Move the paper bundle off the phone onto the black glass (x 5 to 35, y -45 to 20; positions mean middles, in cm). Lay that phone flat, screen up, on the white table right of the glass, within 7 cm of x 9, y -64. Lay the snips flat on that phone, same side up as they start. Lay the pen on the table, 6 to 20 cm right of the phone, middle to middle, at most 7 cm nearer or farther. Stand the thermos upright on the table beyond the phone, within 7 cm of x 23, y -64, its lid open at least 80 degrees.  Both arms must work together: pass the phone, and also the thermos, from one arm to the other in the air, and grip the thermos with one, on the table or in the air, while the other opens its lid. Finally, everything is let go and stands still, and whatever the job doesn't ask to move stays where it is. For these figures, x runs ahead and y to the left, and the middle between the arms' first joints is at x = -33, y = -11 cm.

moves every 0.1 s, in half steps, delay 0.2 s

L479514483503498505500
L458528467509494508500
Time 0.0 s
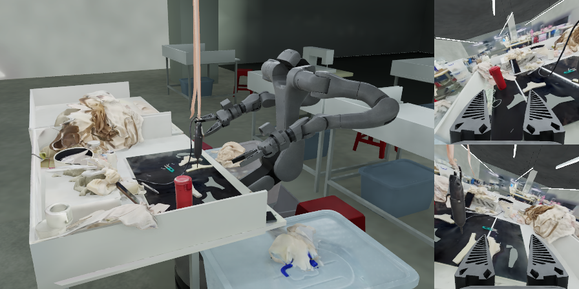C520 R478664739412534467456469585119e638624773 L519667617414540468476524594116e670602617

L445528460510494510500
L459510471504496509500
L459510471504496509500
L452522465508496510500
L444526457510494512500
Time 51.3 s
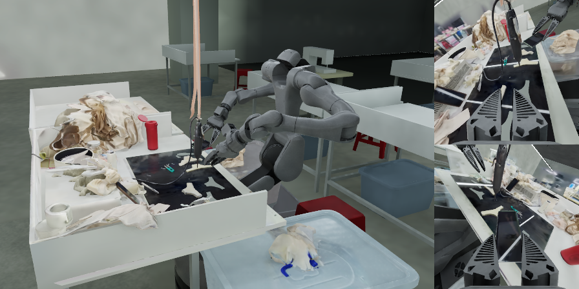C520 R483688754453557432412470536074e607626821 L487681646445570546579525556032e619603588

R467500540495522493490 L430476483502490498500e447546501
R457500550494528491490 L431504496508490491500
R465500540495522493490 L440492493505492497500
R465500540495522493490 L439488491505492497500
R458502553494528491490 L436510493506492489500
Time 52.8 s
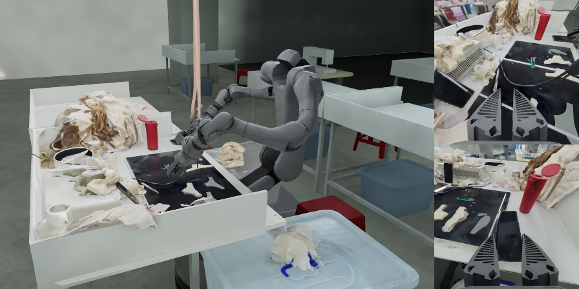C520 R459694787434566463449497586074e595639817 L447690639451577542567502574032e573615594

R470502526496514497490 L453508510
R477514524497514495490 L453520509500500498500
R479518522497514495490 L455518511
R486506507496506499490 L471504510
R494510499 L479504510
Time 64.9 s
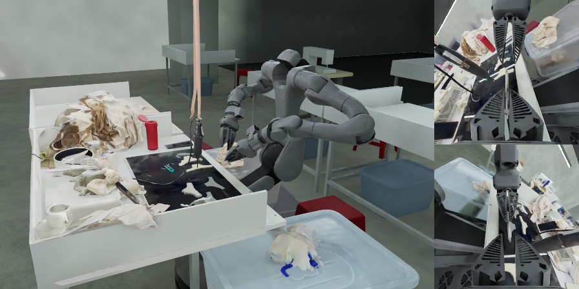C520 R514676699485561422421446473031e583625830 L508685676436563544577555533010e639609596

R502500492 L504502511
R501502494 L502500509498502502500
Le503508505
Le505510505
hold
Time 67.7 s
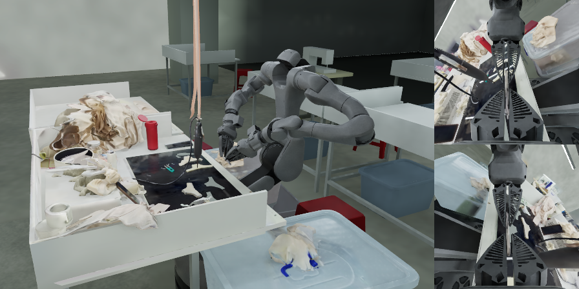C520 R512684689487561422422444470010e567627829 L509686678436562545576556532009e639610596

hold
hold
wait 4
L500498500500500500532
L500498500500500500532
L500500498500500500521
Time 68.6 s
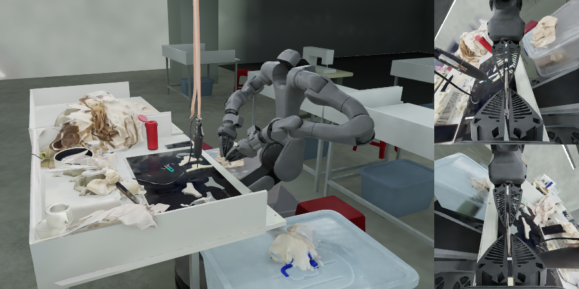C520 R512685690487561422422445470010e567627829 L509686678436562545576556532019e639610596

L500500498500500500506
hold
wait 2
R492498527498504500500 L519484486
R484498556498510498500 L537466471
R495512571500512492500 L556468477
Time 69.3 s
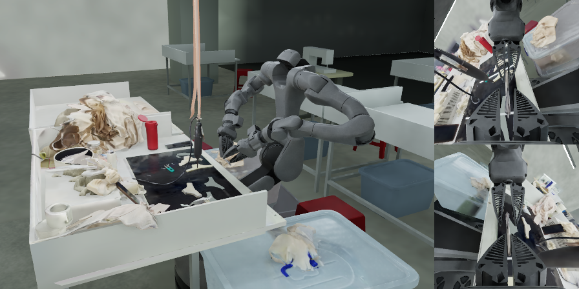C520 R509683691485560422423444471010e569627829 L508683675435562544576558531037e642609597

R503512544499506494500 L539484492
R499510543499506494500 L529486488
R488504559499508496500 L529474471
R488506569497512493500 L535472469
R497506542497508493500 L524484485
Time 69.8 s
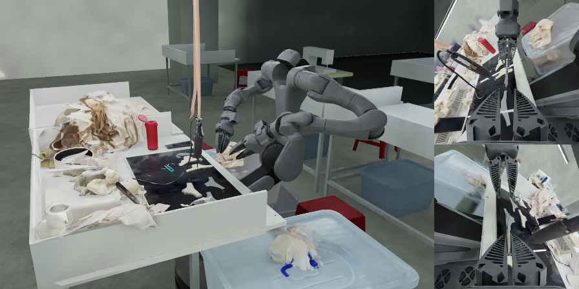C520 R506684706481560423419446478010e583625830 L517676668435562544576557531037e656606605

R495506542497506495500 L516490481
R486502558499508496500 L517484469
R483504570499512494500 L518484461e526482520
R494504540499508496500 L511492478e514484509
R492504539497510495500 L510496484
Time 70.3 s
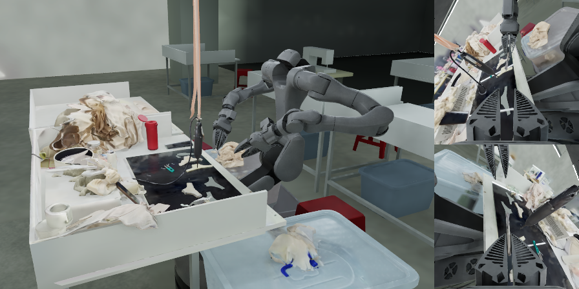C520 R502684720477560423415450486010e594623829 L522671660435562544576557531037e665604611

R482502556495514495500 L511490476
R478506565497516493500 L512490470
R476506564498518491500 L509492477
R470506563496520491500e524510483 L508494483
R471506559496520491500e522514482 L507494487
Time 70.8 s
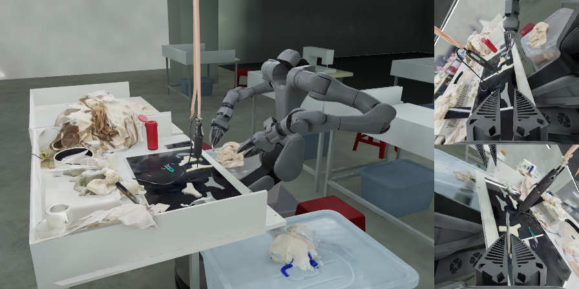C520 R497684733471559425411454498010e601622827 L525669654436562544576556531037e668602614

R463502560495522493500 L503496495
R462506564496526491500 L500498498
R465508560496524491500
R465508560496524491500
R461506561496524491500
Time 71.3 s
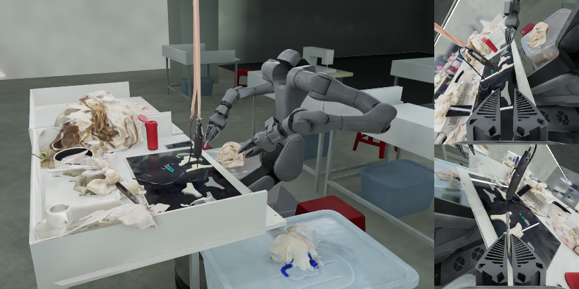C520 R489685747461559429409461518009e605624824 L525669652436562544576556531037e669601614

R463506558496524491500
R463506558496524491500
R462506564496526489500
R463506560498524491500
R463506560496524491500
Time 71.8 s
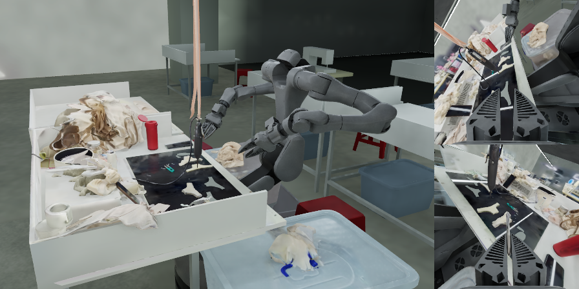C520 R480686762452560436412471538009e605626823 L525669653436562545576556532037e669601614

R460506563496524491500
R463506560498524491500
R463504558496524491500
R461504561496524491500e477522495
R461504559498522491500e477522495
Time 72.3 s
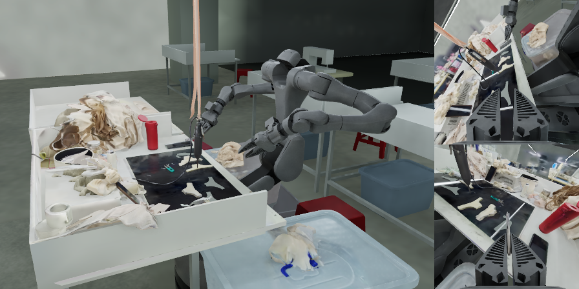C520 R471687776445562445420480557009e601628823 L525669653436562545576556532037e668601614

R462502555496524491500
R461504559494526491500
R463504558495524493500
R463504560497522493500
R461504561496524491500
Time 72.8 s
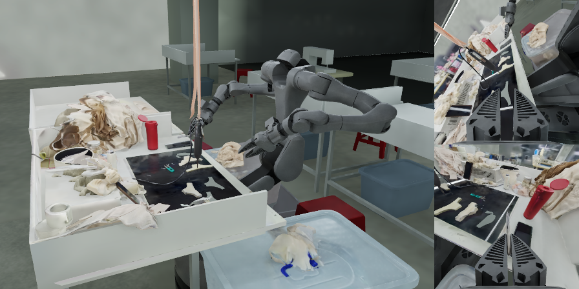C520 R461688790439565455433489573009e595632823 L525669653436562545576556532037e668601614

R461502557496524491500
R461502557498522491500
R461502561496524491500
R461502557496524491500
R461510557498522491500
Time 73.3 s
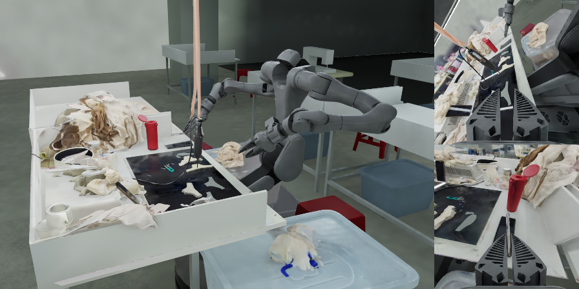C520 R452689805437569465449497586009e585635823 L525669653436562545576556532037e668601614

R461516557497522493500
R474514535497514495500
R482524519499508496500
R486538516499506496500
R488536516
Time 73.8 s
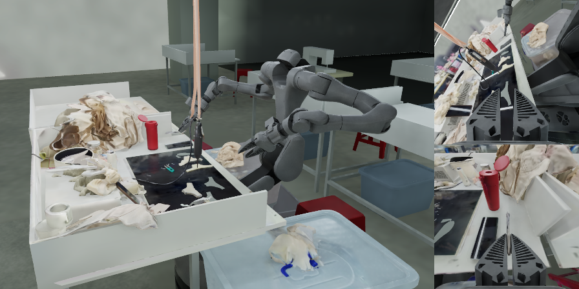C520 R444693816436572473463502593009e576637823 L525669653436562545576556532037e668601614

R488528510
R491524504 L498498498
R493522503 L499498496
R495518503 L499498496
R495514503
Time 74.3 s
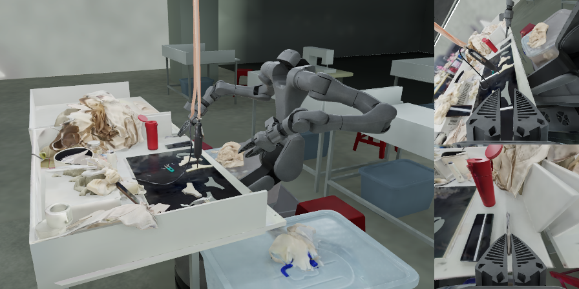C520 R442700819436572473465503593009e574638822 L525668652436562545576556532037e668601614

R495514503
R496514501 L498498498
R498508500
R498508502 L502502502
R498512502 L503506505
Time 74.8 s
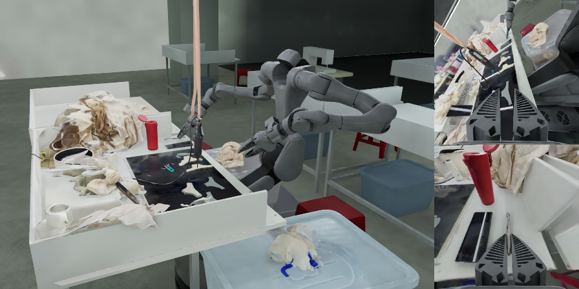C520 R442702819436572473465503593009e573639821 L525668652436562545576556531037e668601614

R498510502 L503506507
R498506502 L501504504
R498504500 L502504502
R498504498
hold
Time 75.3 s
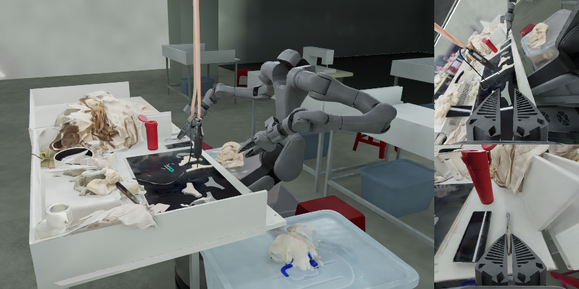C520 R442704819436572474465503594009e573639821 L525668653436562545576556531037e668602614

hold
hold
hold
R498500500500500500526
R500500500500500500526
R500500500500500500516
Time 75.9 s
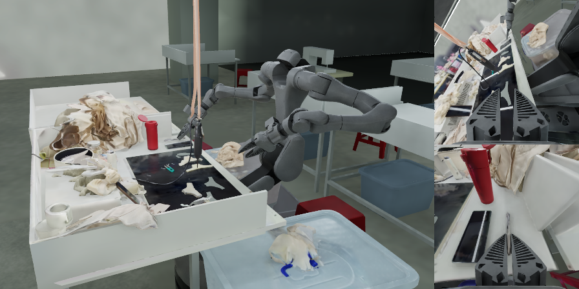C520 R442704819436572474465503593018e573639821 L525669653436562545576556531037e669601614

hold
hold
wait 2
R509460498
R517420497500496498500
R517442467506484493513
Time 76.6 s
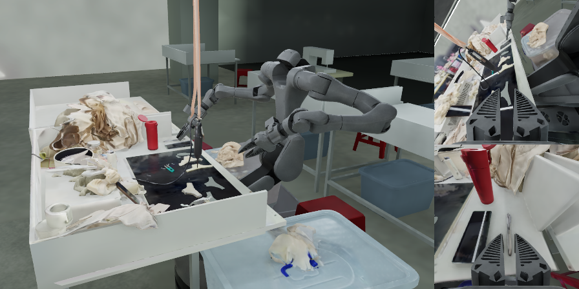C520 R441701819435572474465502594033e572638822 L525669653436562545576556531037e669601615

R511480437508474489513
R506496450506480491508
R504500452506480491500
R503504435508474489500
R501502447508478491500
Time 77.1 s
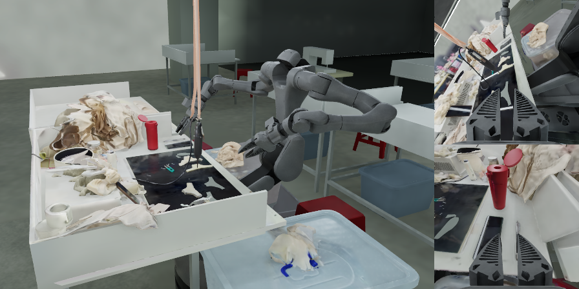C520 R444693808444576467449500586045e568631827 L525669653436562545576556531037e669601615

R499498447508478493500
R499498436508474491500
R495494446508476493500
R491492445508476493500
R494496433508474491500
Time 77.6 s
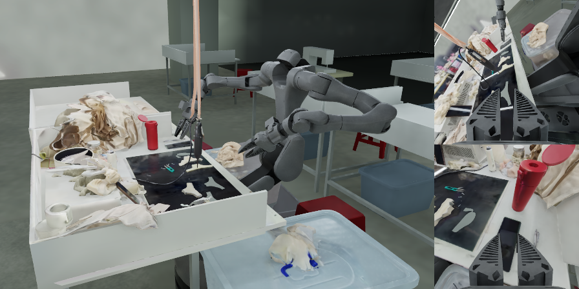C520 R445693794458583462432499573045e558624829 L525669653436562545576556531037e669601615

R492490441507478495500
R490486443507476495500
R494492431508472491500
R487486444507478495500e442478486
R483480443507476497500e440476483
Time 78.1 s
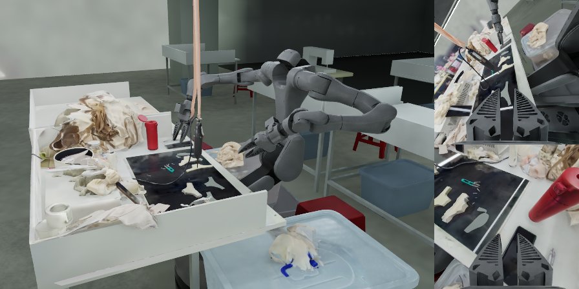C520 R447695779474588461417501556045e545615829 L525669653436562545576556531037e669601615

R480474428507474495500
R469464442506478501500
R457452440507476506500
R458446420505472505500e433546449
R462452418503476505500e441550449
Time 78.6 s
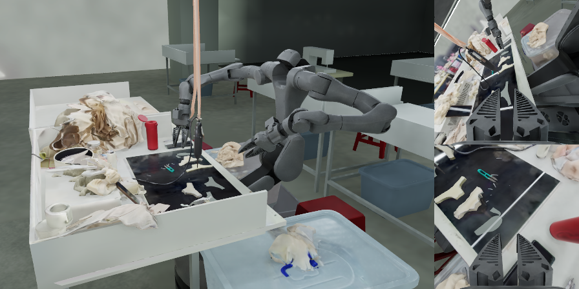C520 R449698768489593465407504538045e531611824 L525669653436562545576556531037e669601615

R471458406501478504500
R484478419508476502500
R485476427504478503500
R483476427505478505500
R489488426510474502500e449492452
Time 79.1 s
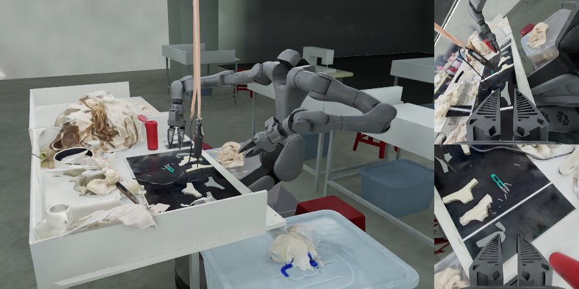C520 R445694752496595470401501516045e518618813 L525669653436562545576556531037e669601615

R490482430506478501500e453480461
R473466433505478507500
R480478428509474504500
R485480434507476504500
R476468430505476505500
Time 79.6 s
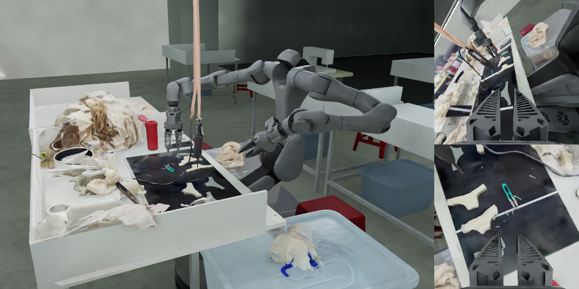C520 R446696738503598480400501494045e507615802 L525669653436562545576556531037e669601615

R487482428509474504500
R484476431507478504500
R486478432507476504500
R490484432508476502500
R491484435506478501500
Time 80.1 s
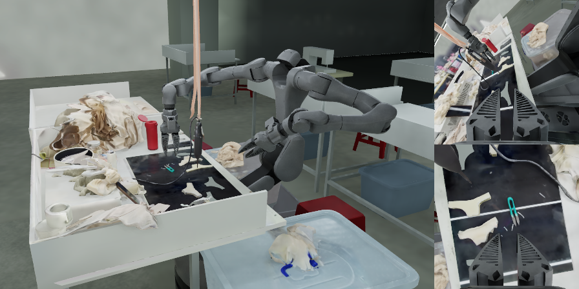C520 R443694724503599490404500473045e497608790 L525669653436562545576556531037e669601615

R493486458502488500500
R499490467502490500500
R502496470504488499500e484470468
R501494467504488499500e485466466
R488484469503492505500
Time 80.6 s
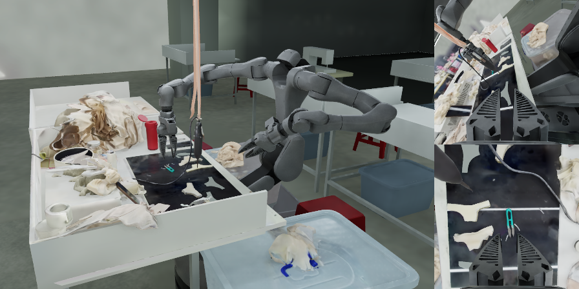C520 R443693715505600495408503460045e492603779 L525669653436562545576556531037e669601615

R495490474502494502500
R497496483502494500500
R499498487e492470482
R501498488502496500500e491464484
R490482481502494502500
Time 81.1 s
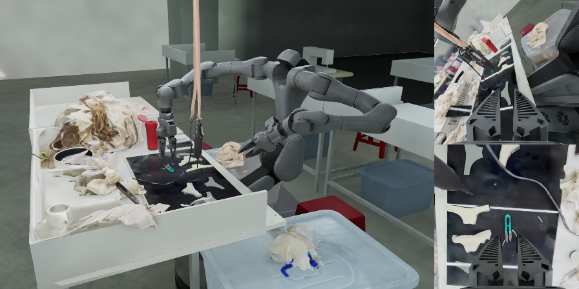C520 R442693710505600498411504455045e490599773 L525669653436562545576556531037e669601615

R494488482
R500498490
R503500496e497478493
R504500499e496478497
R493488492
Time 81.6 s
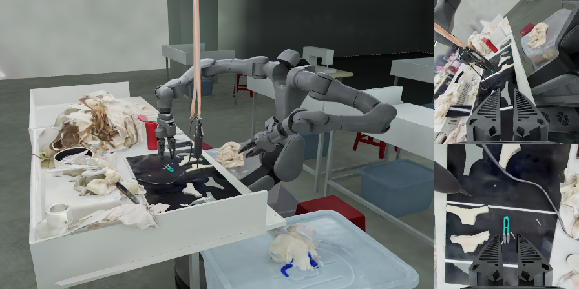C520 R442693708505600500412504453045e489595770 L525669653436562545576556531037e669601615

R497494493
R501496496
hold
hold
R507518495
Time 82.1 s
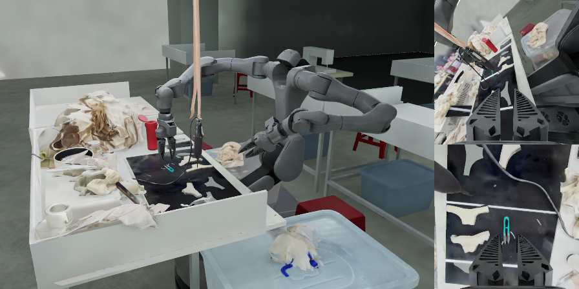C520 R441691708504600499412503453045e488593770 L525669653436562545576556531037e669601615

R509532496
R513538499
R510528500e499494496
R508526502e497488493
R494512499
R496512501
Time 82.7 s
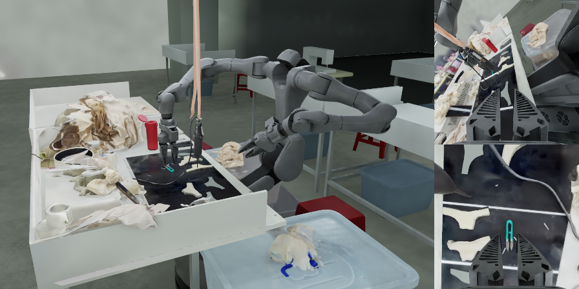C520 R443699707505600499412503453045e489594770 L525669653436562545576556531037e669601615

R497516504
R501518504
R501518504e499492494
R501516504e497488493
R492504498
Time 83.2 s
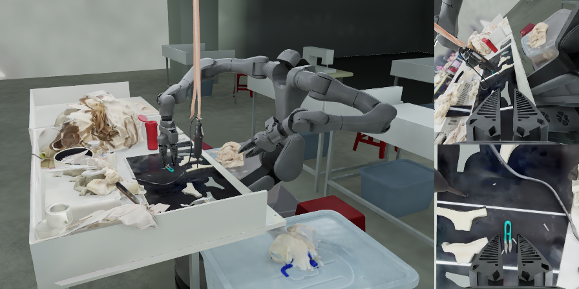C520 R444702707505600499412504453045e489594769 L525669653436562545576556531037e669601615

R496504499
R499506504
R499506504500500500466
R501504504500500500466
R501504504502500500484
